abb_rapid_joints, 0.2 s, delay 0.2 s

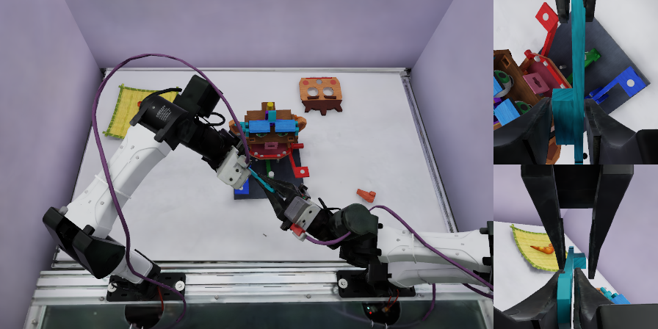R joints 75 56 28 47 15 -38, 155 12 316, 49 82 30, 64 -57 51, 6. L joints -35 84 97 -77 41 98, 219 48 289, -12 -73 -67, -65 57 -51, 25. Camera -164 54 954, 49 -2 -87, -2 -100 1
T_ROB_R: MoveAbsJ [74.6,56.1,27.6,47.1,14.9,-38.0], vmax, fine, tool0;
T_ROB_R: g_MoveTo 5.7;
T_ROB_L: MoveAbsJ [-35.4,84.5,97.4,-76.8,41.5,97.6], vmax, fine, tool0;
T_ROB_L: g_MoveTo 25.2;

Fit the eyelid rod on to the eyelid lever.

T_ROB_R: MoveAbsJ [74.6,56.1,27.6,47.1,14.9,-38.1], vmax, fine, tool0;
T_ROB_R: g_MoveTo 18.9;
T_ROB_L: MoveAbsJ [-35.3,84.6,97.6,-77.2,41.7,98.3], vmax, fine, tool0;
T_ROB_L: g_MoveTo 0.0;
